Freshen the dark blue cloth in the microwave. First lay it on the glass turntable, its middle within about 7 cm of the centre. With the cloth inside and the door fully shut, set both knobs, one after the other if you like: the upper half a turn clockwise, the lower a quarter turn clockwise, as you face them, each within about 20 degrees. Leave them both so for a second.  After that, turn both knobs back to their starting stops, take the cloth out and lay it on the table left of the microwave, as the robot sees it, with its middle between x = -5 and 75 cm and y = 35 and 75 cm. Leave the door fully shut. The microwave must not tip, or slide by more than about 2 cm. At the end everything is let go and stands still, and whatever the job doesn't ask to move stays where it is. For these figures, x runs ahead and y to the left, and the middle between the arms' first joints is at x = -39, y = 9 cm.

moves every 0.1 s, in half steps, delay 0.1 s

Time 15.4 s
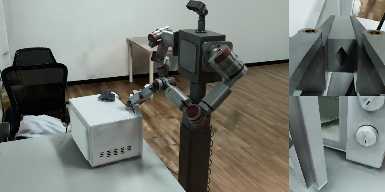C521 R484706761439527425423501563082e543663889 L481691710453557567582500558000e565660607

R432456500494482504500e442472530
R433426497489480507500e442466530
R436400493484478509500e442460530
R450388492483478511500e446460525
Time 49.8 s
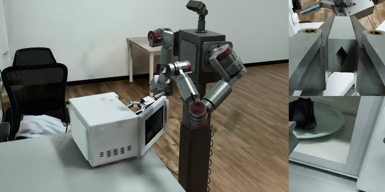C521 R477715741420516442439480577075e555681853 L518667707478557579597501526000e566651592

R465476596541514545500e523488519
R478472583536514541500e519488518
R488470562528510534500e515492512
R496480535518504521500e509494510
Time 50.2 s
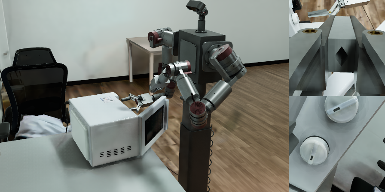C521 R469709761411502455463440571075e559678857 L518667707478557579597501526000e566651592

R500494513508502507500e505496504
hold
hold
hold
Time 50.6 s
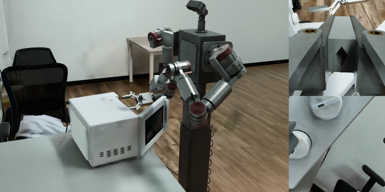C521 R469708763411501455465436568075e560678858 L518667707478557579597501526000e566651592

hold
L504504501e503500499
L514516503503506499500e511502493
L526530505504512500500e520504486
L536542507505514498500e528506481
